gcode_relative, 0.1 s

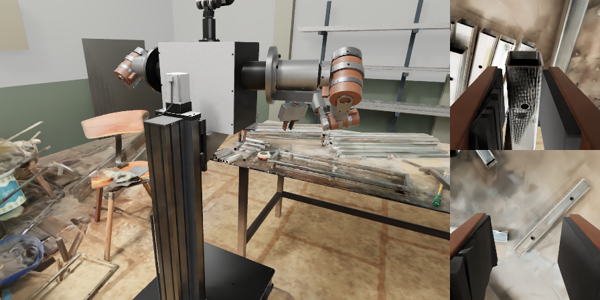R 582 -103 139, 21 28 -94, 79 -61 0, 31. L 381 78 94, -20 -3 -98, 14 -99 0, 16. Camera -874 -528 557, 81 46 -35, 49 -87 0

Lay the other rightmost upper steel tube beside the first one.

T1 G91 G1 X-21.6 Y10.5 Z0.5 A-0.2 B0.0 C5.4 S31.2
T2 G91 G1 X21.0 Y-12.4 Z-0.5 A0.0 B-0.1 C10.6 S0.0
